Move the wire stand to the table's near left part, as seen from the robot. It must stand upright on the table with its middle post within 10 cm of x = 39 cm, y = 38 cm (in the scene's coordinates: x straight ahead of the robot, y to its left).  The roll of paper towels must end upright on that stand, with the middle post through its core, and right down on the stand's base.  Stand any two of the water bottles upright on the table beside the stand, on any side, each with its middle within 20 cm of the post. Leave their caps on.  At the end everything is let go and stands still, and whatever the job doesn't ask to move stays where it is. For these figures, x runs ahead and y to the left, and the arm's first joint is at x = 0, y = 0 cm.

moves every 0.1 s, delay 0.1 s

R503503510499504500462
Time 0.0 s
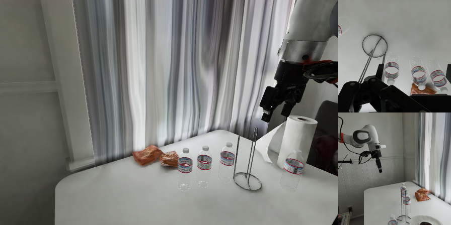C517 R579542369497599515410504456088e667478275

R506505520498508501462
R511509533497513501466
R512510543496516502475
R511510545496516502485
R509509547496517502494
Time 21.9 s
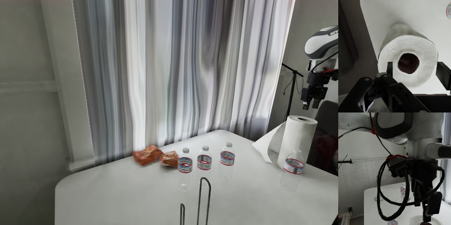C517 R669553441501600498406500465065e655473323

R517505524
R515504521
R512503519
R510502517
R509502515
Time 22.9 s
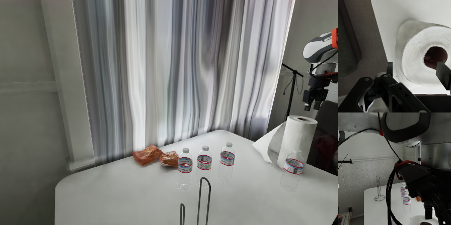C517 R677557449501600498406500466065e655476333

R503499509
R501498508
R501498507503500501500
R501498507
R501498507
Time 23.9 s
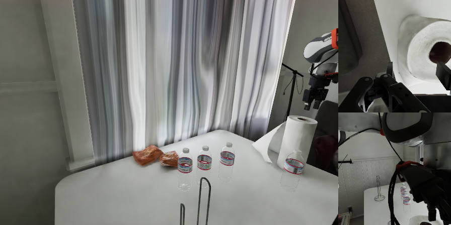C517 R678557451500600500406500465065e655477334

hold
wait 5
R494508493
R489516488
R488525487
R490529487
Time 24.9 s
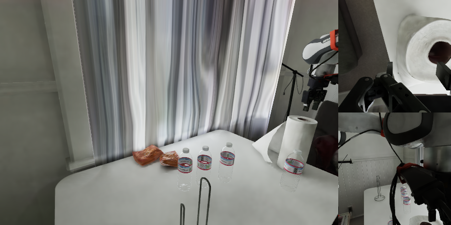C517 R677559451500600500406500465065e654477334

R493527487
R495520489
R496515490
R496512492
R496510493
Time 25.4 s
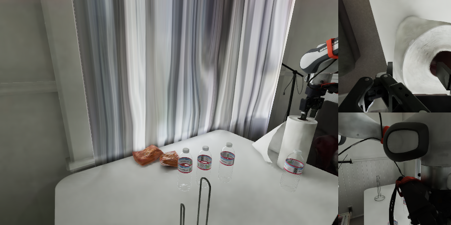C517 R676567450500600500407500464065e654477334

R496510493
R496510494
R496511494
R496510495
R496508495
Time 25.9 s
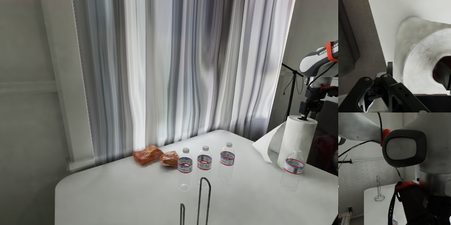C517 R676571449500600500407500464065e654477334

R496505496
R496503496
R496503497
R496502497
R496502497
R496502497
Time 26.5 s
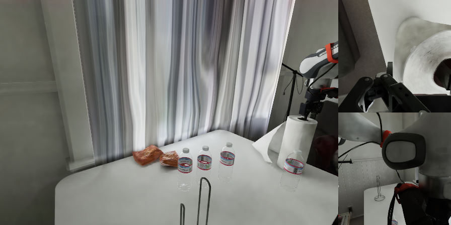C517 R676572449500600500406500465065e654477334

R497501497
R498500497
R500498497
R501497497
R501497498
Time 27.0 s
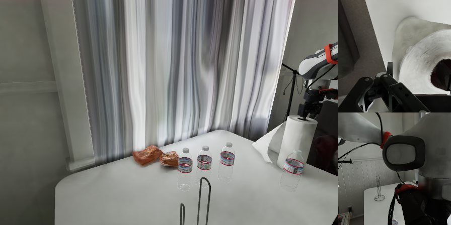C517 R675574448500600500406500466065e654477334

R501498498
R501499498
hold
hold
hold
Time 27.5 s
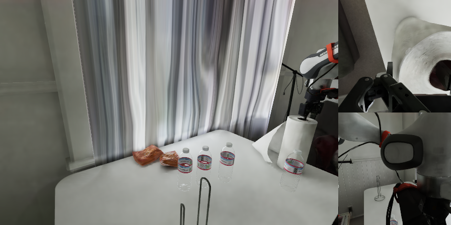C517 R675573448500600500406500466065e654476333

hold
hold
R501500501500500499460
R501500501500500499460
R501500501500500499460
R501500501500500500460
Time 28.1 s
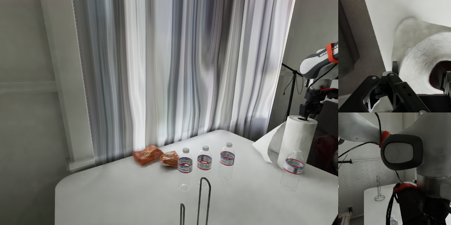C517 R675573448500600500406500466047e654476333

R501500501500500500460
R500501500499500500466
R500501500499500500473
R500501500499500500473
R500501500499500500473
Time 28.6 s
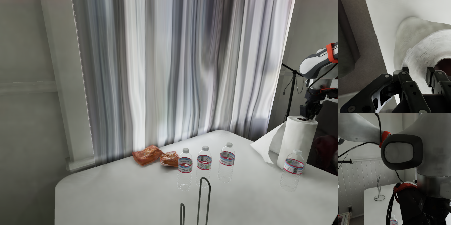C517 R675573448500600501406500466027e654476333

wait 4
R500496500
R500491500
R500480500
R500469500
R501470502
R501476502
R500483500
R500488498
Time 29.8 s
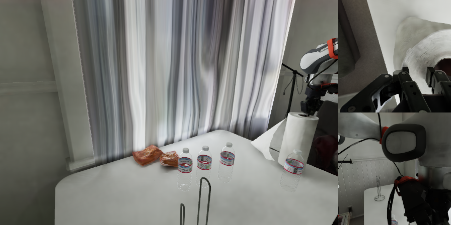C517 R675568448500600499406500465027e654476333

R500490498
R500490498
R500490498
R500492498
R500495498
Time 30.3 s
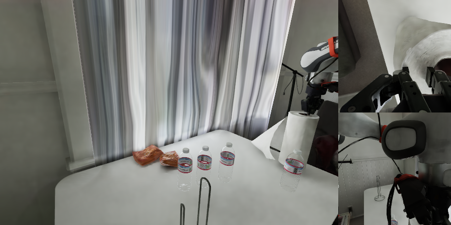C517 R675566448500600500406500465026e654476332

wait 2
R500503500
R500503500
R500503500
R500503500
R500503500
R500503501
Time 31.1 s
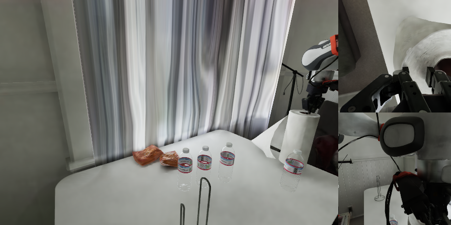C517 R675564448500600500406500466026e654476331

R500502501
R500501502
R500501502
R500501502
R500501502
R500500502
R500500502
R500500502
R500500502
R500489502
R499478502
R497459500501499500490
R495442496
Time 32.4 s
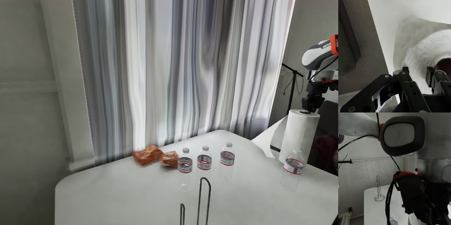C517 R675563448500600500406500465026e654476331

R488427488499498500490
R483419482
R476418476499498500490
R470421472
R464428467499498500490
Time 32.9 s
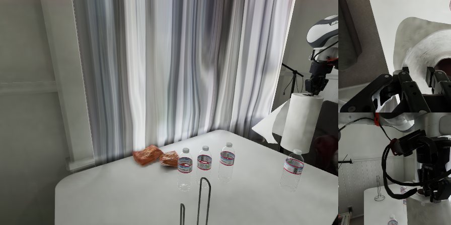C517 R671539446501600501407501464027e655474326

R459435463499498500490
R454443459498497500490
R451448456498497500490
R454459458
R459467461
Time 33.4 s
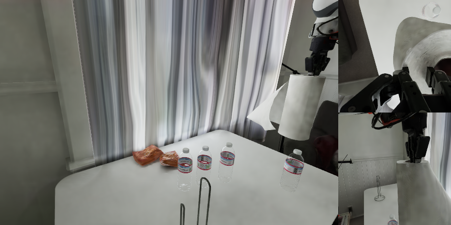C517 R654516434500600501408501461027e655472317

R463474463
R475483472
R474486471499499500490
R472487470
R467487465498498500490
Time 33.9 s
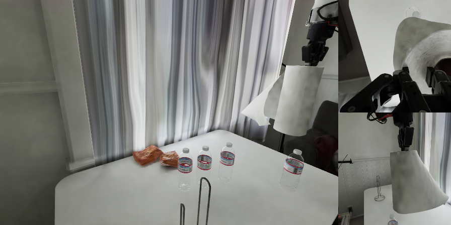C517 R642507425500600502408501460027e655471310

R473490469
R472491467
R471492466
R467492463499498500490
R473494467
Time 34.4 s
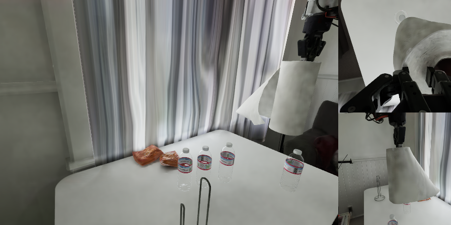C517 R630503417501600501409501459027e655471306

R471495466
R470496464
R466496462498498501490
R472498467498498501490
R470498466498498502490
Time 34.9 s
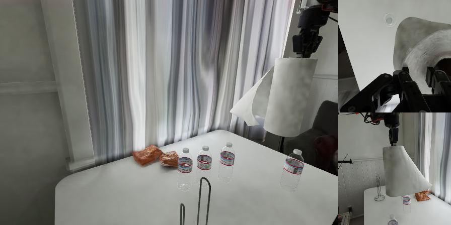C517 R618501408502600502409503458027e655471301

R469498465497498502490
R464498461497498502490
R471498466497499502490
R469498465498499502490
R469498465498499502490
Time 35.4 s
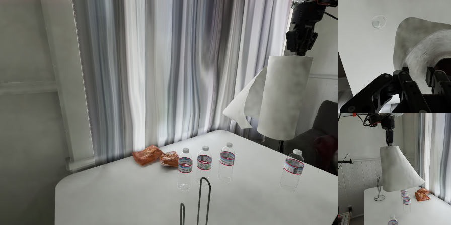C517 R606499399502600502410503457027e655471298

R465497462497498502490
R472498467497498502490
R471498466497498502490
R470497465497499502490
R465497462497499502490
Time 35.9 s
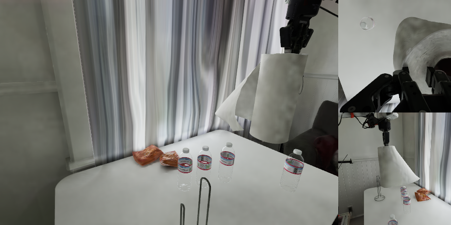C517 R595498390501600503411503455027e655472296

R472497467497499501490
R471496467497498501490
R470495467497498501490
R466493464497498502490
R472493470497499502490
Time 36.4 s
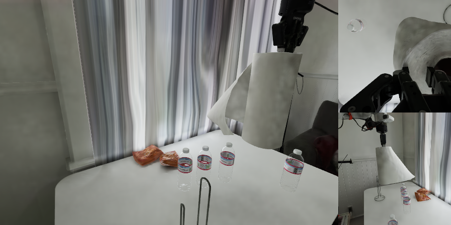C517 R583498380501600503411503454027e654472295

R470492469497499501490
R469492469496498501490
R464492466496498501490
R469493472496498501490
R467493472496498501490
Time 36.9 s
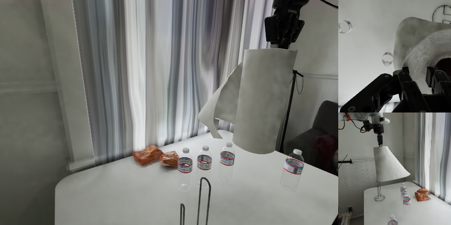C517 R572497370501600504412502453027e653472294

R466493471496498500490
R462492468495498500490
R469493473495498500490
R467492473495498500490
R466492472495498500490
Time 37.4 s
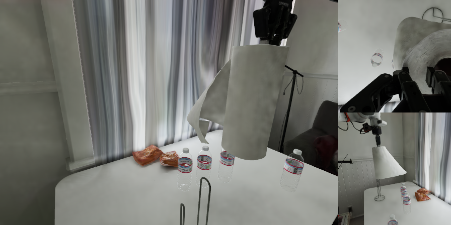C517 R560496361501600504412503452027e649472296

R462491469495498500490
R469492473496498500490
R468492473496498500490
R468492473496499500490
R466492472496499499490
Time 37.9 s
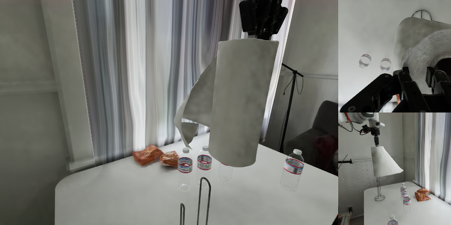C517 R548494352499600503413501451026e645472300

R471493476497498499490
R474493480497498499490
R478493484497499499490
R481493486497499498490
R484494487498499498490
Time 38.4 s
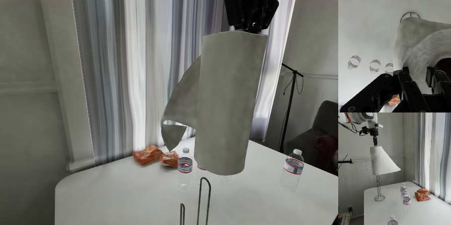C517 R537493343499600502413500451026e639472305

R486494488498499498490
R489495490
R491495491
R493495492
R493496492
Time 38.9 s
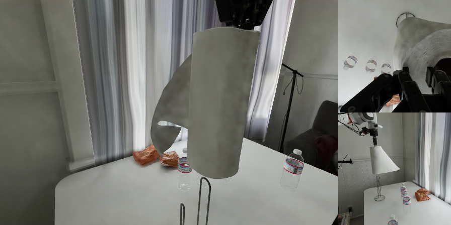C517 R532492340499600502413500451026e635473309

R493496492
R495496493
R498497495
R500497497
R501497498
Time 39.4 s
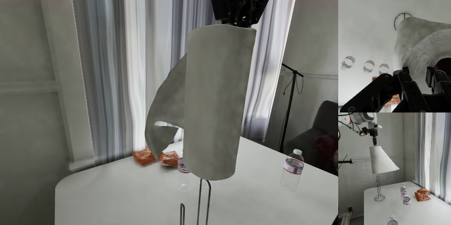C517 R530492339499600502413500451026e633474310

R502497497
R502497497
R501498497
R500499498
hold
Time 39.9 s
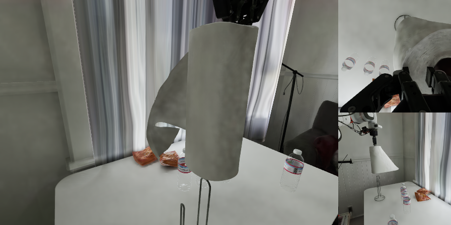C517 R530491338500600501413501450026e632474311

hold
hold
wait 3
R500510500
R500520500
R500529500
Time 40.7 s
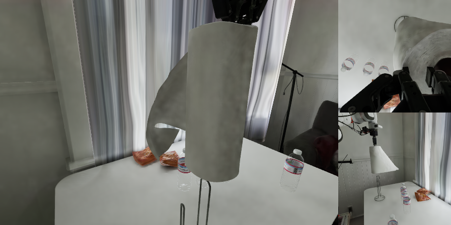C517 R530492338501600500414501450026e631474311

R500534501
R502533501
R505530501
R506527502500499503490
R507525502500499503490
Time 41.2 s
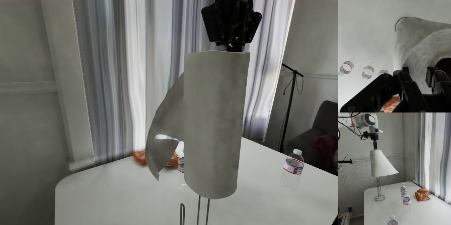C517 R528502337503600500413503450026e633474310

R507525503500499504490
R507526503500499503490
R507531503500499503490
R507536503500499503490
R507544503500499503490
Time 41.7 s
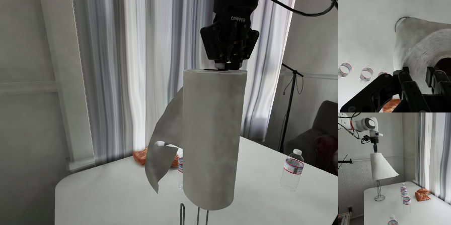C517 R528510337503600500413503450026e637473306

R508550503500499503490
R509542504500499503490
R510544504500499503490
R510545504500499504490
R510547504500500504490
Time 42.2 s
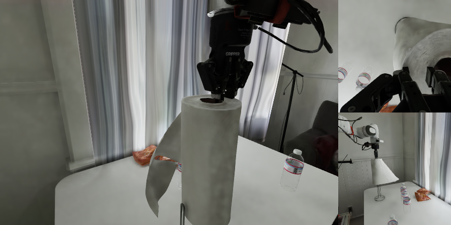C517 R528525337503600500414503450026e639472304

R510551504500500504490
R510552504500500503490
R510551504500500503490
R509551504500499504490
R508551503500499504490
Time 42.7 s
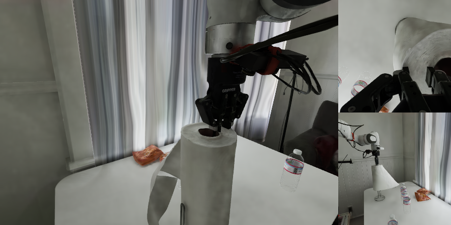C517 R528543337503600500413503450026e641472302

R508550502500499504490
R508547501500500503490
R507542501500500503490
R506536501500500503490
R504531501500500503490
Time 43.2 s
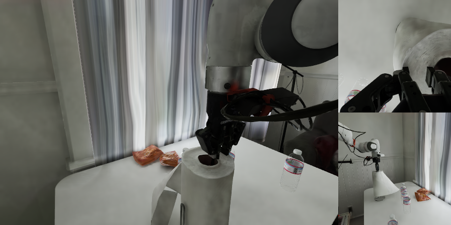C517 R529559337503600500414503450026e641472302

R504526502500500503490
R504522502500500503490
R504516503
R503514503
R503514503
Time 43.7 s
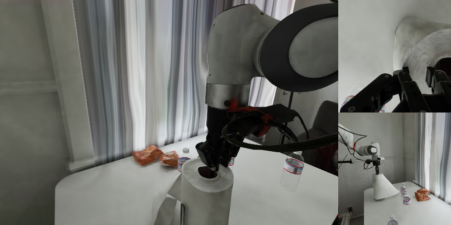C517 R530566337502600500414502449026e640472302

R503515503
R503516503
R503516503
R503513503
R504510503
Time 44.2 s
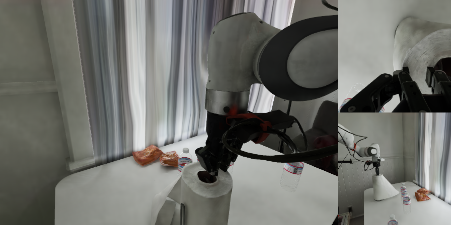C517 R529569337502600500414501449026e640472303

R504508503
R504507503
R504507504
R504507504
R505506503
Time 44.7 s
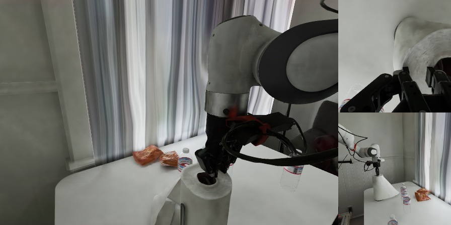C517 R529570337501600500414501449026e640472303

R505505503
R505504503
R505503502
R504502501
R504502500
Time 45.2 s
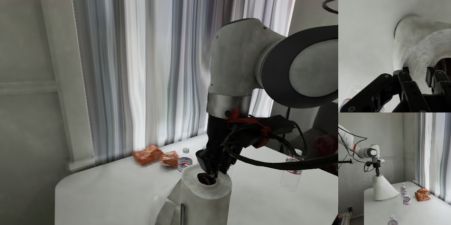C517 R529571338500600501413500450026e640472302

R503502500
R503502500
R502502500
R502502499
R502502499
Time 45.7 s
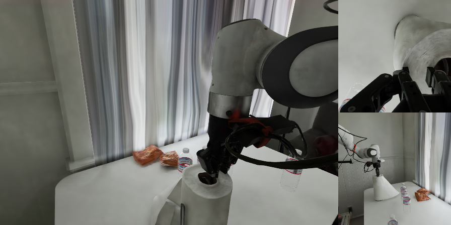C517 R530571338499600501414500450027e641472302

R502502499
R502502499500500499518
R502502499499500499518
R501501499499500499518
R500500499500500500511
R497497498
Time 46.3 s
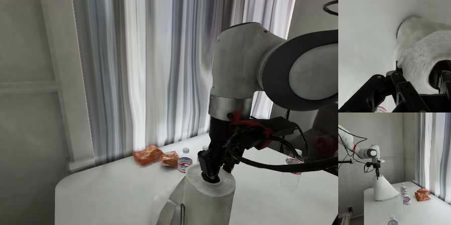C517 R531573338501600500414501450043e641472302

R495495498
R495495499
R496495500
R497495500
R498496500
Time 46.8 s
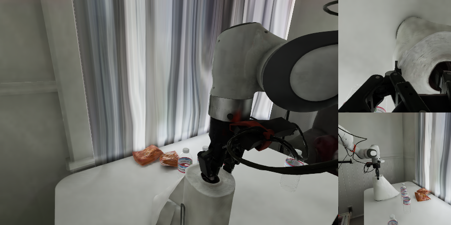C517 R531572338500600501414500449045e641472302

R499497500
hold
R500489499
R501479499
R501460501499500499500
